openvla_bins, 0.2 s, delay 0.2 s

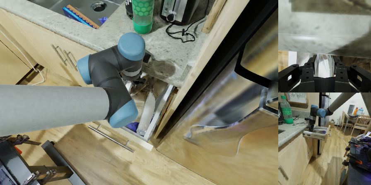R -43 -49 685, -8 28 96, 90 43 -5, 30. Camera 640, 0 -45 -89

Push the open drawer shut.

129 127 118 128 128 128 90
